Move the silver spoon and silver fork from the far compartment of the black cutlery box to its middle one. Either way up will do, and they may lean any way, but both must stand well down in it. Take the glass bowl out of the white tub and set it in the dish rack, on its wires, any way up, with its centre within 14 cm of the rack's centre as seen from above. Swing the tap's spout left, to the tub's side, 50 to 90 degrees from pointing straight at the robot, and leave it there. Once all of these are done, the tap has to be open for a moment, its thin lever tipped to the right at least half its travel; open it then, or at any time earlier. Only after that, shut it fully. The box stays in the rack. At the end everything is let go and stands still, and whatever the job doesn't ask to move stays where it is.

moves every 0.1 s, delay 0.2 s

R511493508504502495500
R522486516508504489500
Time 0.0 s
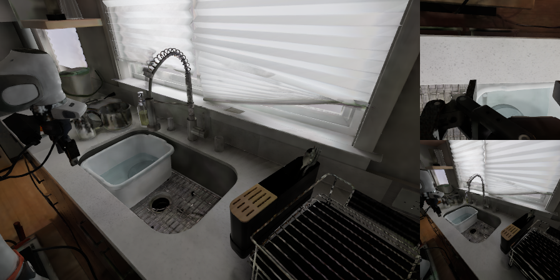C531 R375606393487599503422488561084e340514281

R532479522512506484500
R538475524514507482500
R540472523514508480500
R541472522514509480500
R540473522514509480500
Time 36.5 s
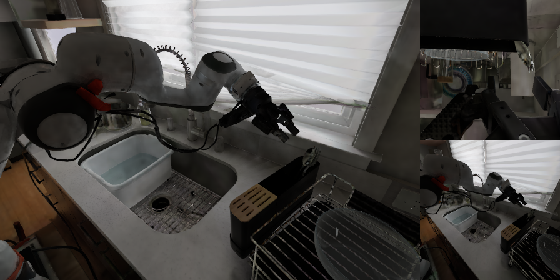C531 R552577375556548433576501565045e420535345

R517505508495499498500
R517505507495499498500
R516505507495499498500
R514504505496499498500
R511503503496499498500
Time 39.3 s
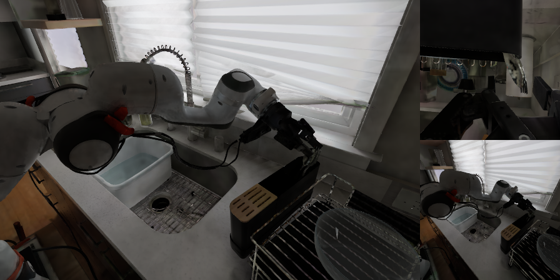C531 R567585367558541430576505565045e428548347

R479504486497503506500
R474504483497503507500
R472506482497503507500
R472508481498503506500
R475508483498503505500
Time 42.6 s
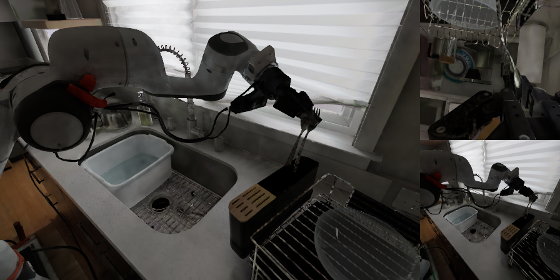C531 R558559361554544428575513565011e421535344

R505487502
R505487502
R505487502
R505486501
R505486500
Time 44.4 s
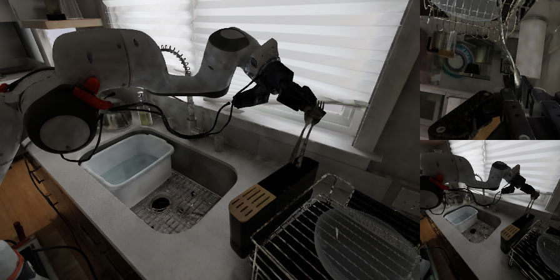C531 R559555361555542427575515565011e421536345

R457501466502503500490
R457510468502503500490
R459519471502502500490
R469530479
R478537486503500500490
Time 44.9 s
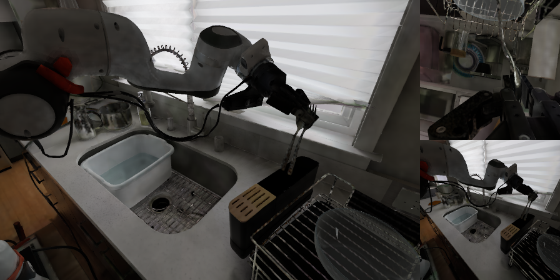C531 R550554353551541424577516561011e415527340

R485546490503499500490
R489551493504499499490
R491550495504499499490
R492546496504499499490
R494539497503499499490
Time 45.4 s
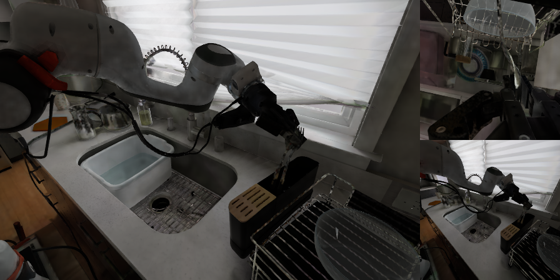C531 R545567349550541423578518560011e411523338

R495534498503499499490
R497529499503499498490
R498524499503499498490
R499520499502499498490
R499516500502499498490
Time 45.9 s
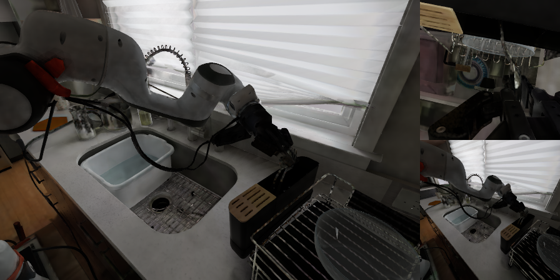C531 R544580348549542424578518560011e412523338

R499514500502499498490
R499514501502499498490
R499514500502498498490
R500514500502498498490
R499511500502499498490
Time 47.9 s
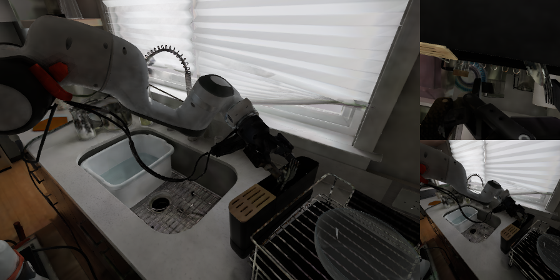C531 R543587348551542425578515561074e412524338

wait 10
R492495512
R485489523
R480485529
R474481535501497502500
R471480538501495504500
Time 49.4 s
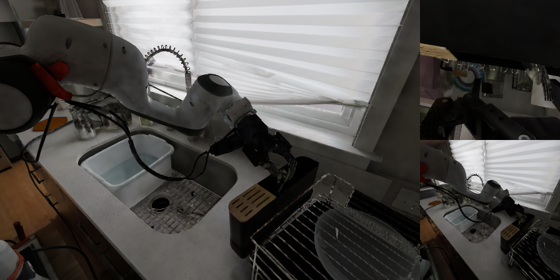C531 R542587351552542426577515562074e411523338

R472481534501494505500
R470486532501489508500
R469491531501485510500
R470496532502480512500
R470498532502477514500
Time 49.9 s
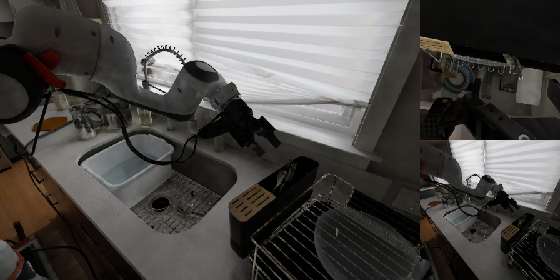C531 R535582366556547432571516569074e406520340

R470499531503475514500
R470499530503475514500
R470499529503475514500
R470500529503475514500
R470501530503474514500
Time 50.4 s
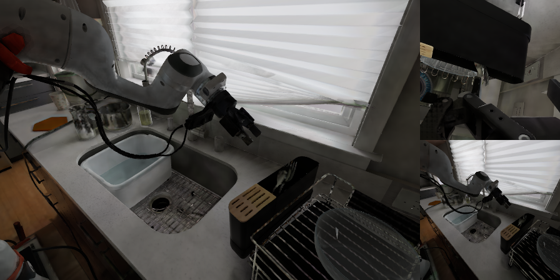C531 R528582381565560453545521587074e397514336

R471501531502474514500
R471501532502474513500
R471501533502474512500
R471501534502473511500
R471502534502473510500
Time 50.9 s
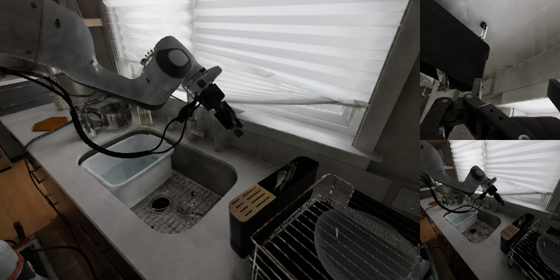C531 R520583395564573478511520597074e390510332

R471502534503472509494
R471502534503472508494
R471502535503472507490
R471501535503472506500
R471502537503472504491
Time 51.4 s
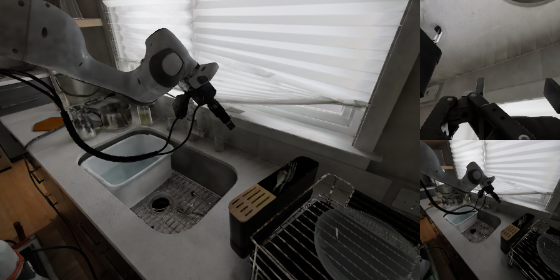C531 R511585410558581504475513596067e387508331

R471502537503471503495
R471502537504471501489
R471502538504471500493
R471503538504471499486
R472503539505471498492
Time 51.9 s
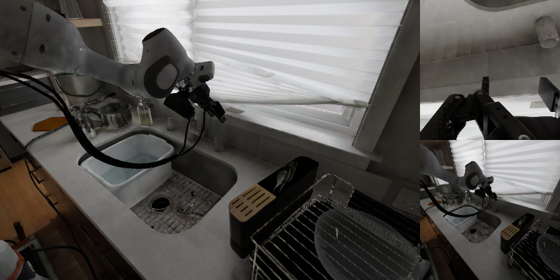C531 R502585426548583529442505582054e385508331

R472504541506471497486
R474506542506471497493
R475509544506473497488
R477510546506474497494
R481513546505479498491
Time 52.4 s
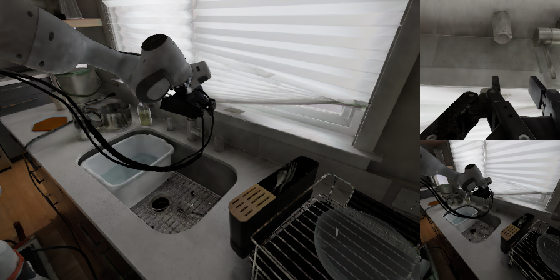C531 R492586441535579550418501557035e386509333

R486513545504484498500
R491512541503489499500
R493511537503492500500
R494508533503493500500
R497504525502494500500
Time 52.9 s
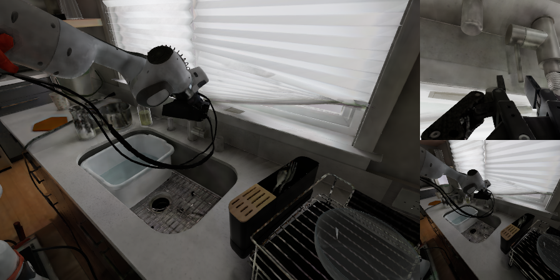C531 R485592453526576559408501539026e391511335

R498503521501496499500
R498502519501497499500
R498503519501497499500
R497504519
R498504518
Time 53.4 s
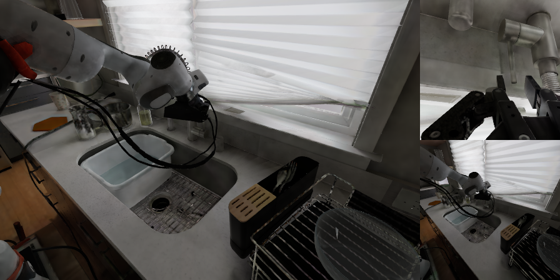C531 R484594459524575561407501536026e395513337

R499504517
R499504516
R500502514
R500500512
R500499510
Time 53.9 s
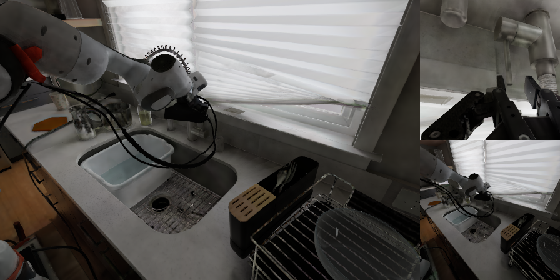C531 R483596462524575562406501534026e397514339

R500498509
R500498508
R500499507
R500500505
R500501503
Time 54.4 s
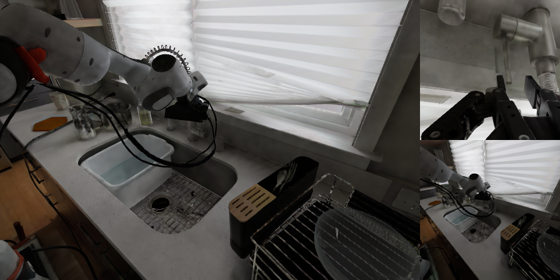C531 R483596464524575562406501534026e397515339

hold
hold
hold
R499499498
R499499498
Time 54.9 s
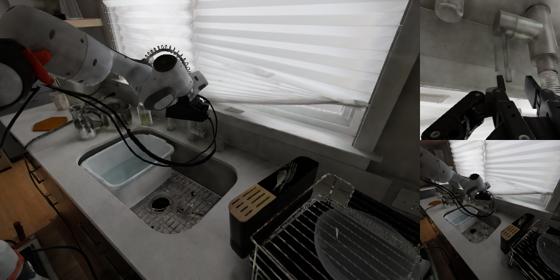C531 R484596465524574563406501534026e398516340

R499499498
R499500498
R499500498
R499499498
R502508506
R505516514
R506523521
R508527526
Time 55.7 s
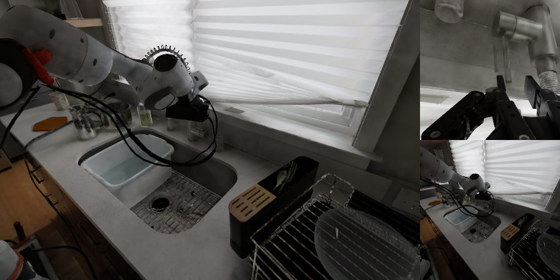C531 R484597465523575562406501534026e399516340

R510526527
R512524527
R515520522
R516517517
R514511513
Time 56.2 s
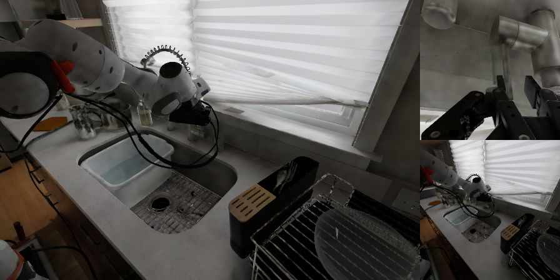C531 R485605471522576561406500533026e404521345

R514506507
R513502503
R512500501
R512500499
R512500499
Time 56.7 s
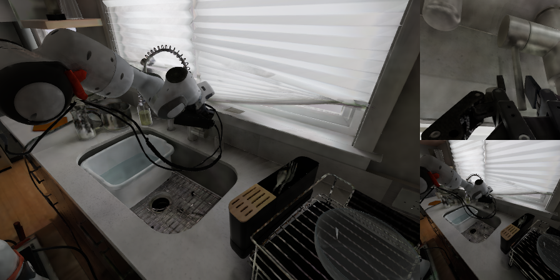C531 R488609473522576561406500534026e407524347

R513500498
R514500497
R513500498
R511500499
R509499501
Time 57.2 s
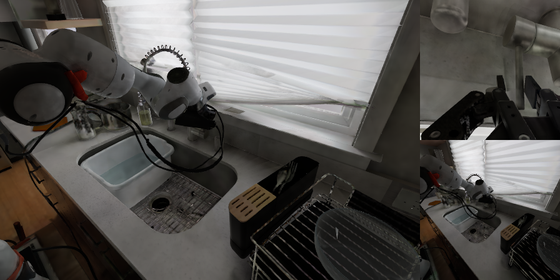C531 R490609471523576561406500535026e408525347

R507499502
R507499503
R507499503
R506499503
R505499503
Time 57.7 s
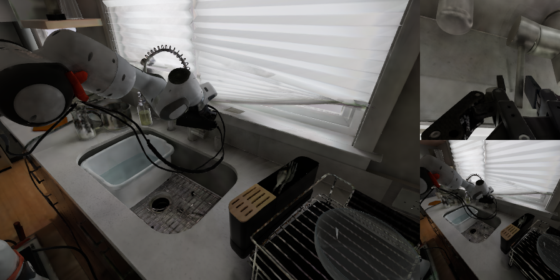C531 R491609470523576561406500535026e408525347

R504499503
R502499502
R501499502
hold
hold
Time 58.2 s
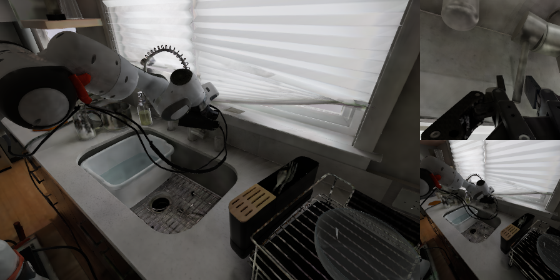C531 R493609471523575562406501534026e410526346

R497501499
R497501499
R497501499
R497501499
R497501499
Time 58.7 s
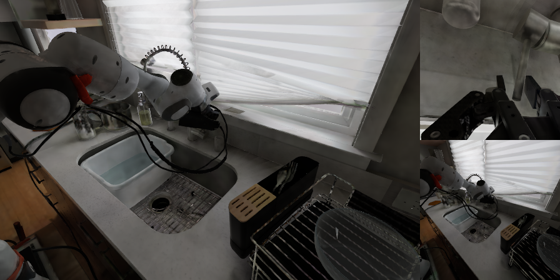C531 R493609471523574563406501534026e410526347

R497501499
R491501504
R486501508
R485501508
R485501508
R486503506
R486503505
R485504505498502502500
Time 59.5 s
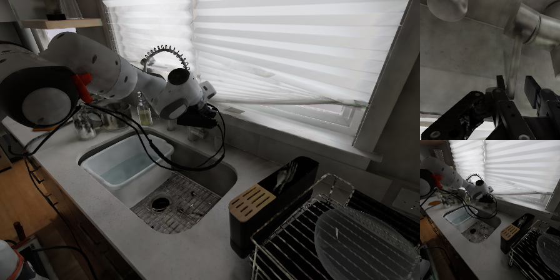C531 R490608475523574564406501533026e409526348

R488504503498502502500
R488503502498502502500
R488503502498502502500
R488502502498502502500
R489502502498502501500
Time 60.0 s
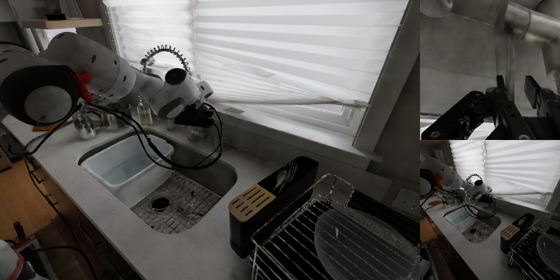C531 R488608477523574564406501533026e408526349

R490502500498502501500
R492502498498502501500
R493502497498502501500
R494502496498502501500
R494502496498502501500
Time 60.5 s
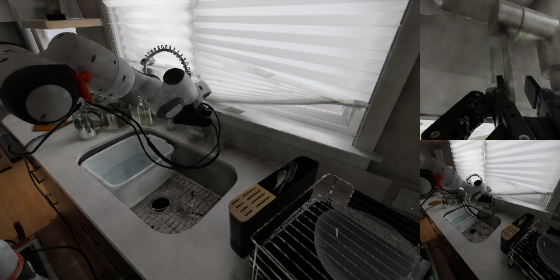C531 R486608479523573564406501533026e407526350

R494502496
R494501496
R494501496
R494501497
R494501497
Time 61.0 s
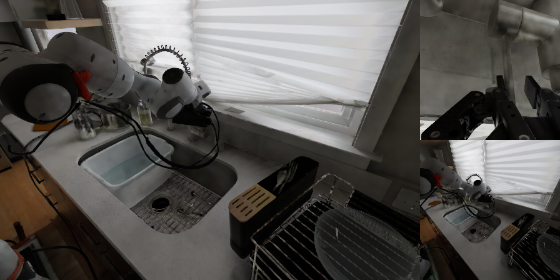C531 R486609478524574563406501535026e407526351

R494501499
R495500499
R495500500
R495500500
R495500500
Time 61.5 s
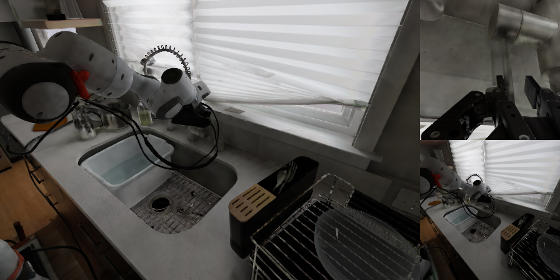C531 R486609478525574562406501535026e406525350

R495500501
R495500500
R495500501
R495500501
R495500501
R499500498
R502500495
R504500494
R505500493
R505495490
R504489488
R500474478
R497460468
R493447458501499500519
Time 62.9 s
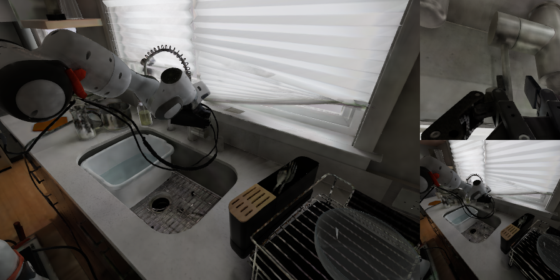C531 R485609475524575561406501535026e405523348

R491440451501498499519
R493449456500498499523
R496460465500498498514
R500476479
R504487491502498498500
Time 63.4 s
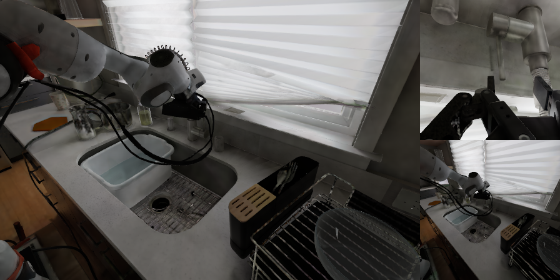C531 R480593462522576561407499536048e395514339

R508492498502498498500
R511493501503498498500
R513491503503498498500
R513489504503498498500
R512489505503498498500
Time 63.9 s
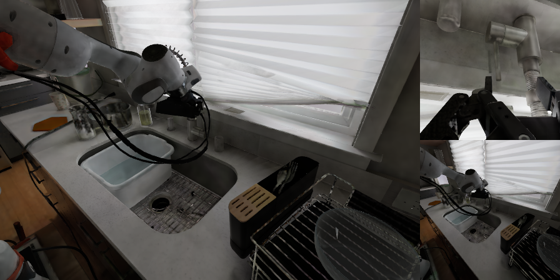C531 R478591457523577560407500536051e389510336

R510491506503498498500
R506494507
R504498506
R502502505
R501503503
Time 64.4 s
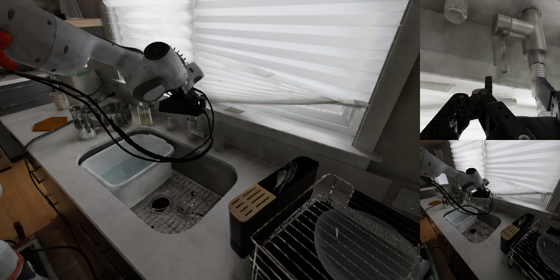C531 R480588457524575562406501534051e390510335

R501503502
hold
hold
hold
hold
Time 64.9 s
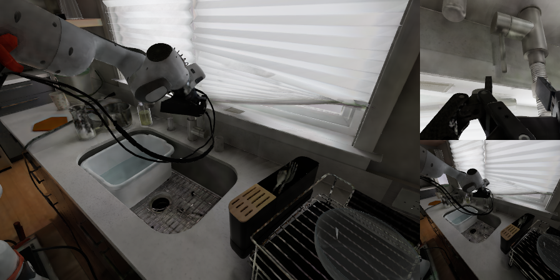C531 R481589459523575562406500534051e391511336

hold
hold
hold
hold
hold
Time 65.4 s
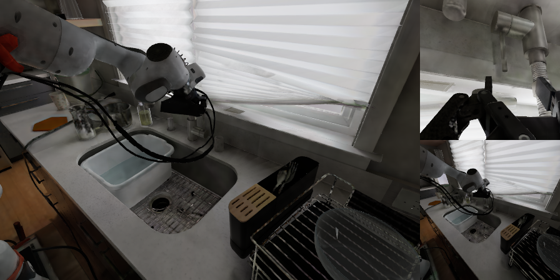C531 R481588459523575562406501534051e391511336

hold
hold
hold
hold
hold
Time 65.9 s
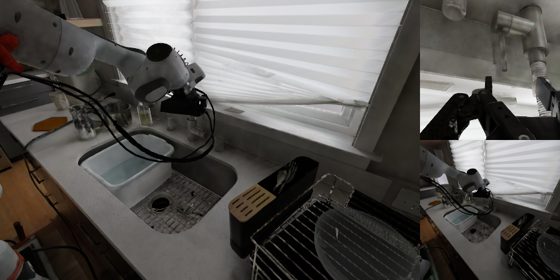C531 R481588459523575563406501534051e391511336

hold
hold
hold
hold
hold
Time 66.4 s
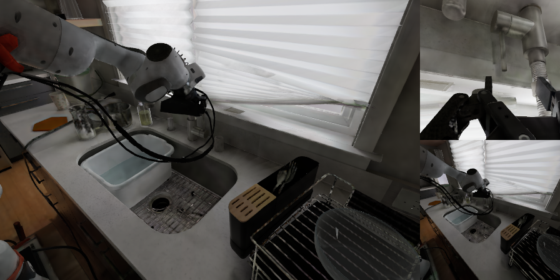C531 R481588459523575563406501534051e391511336

done
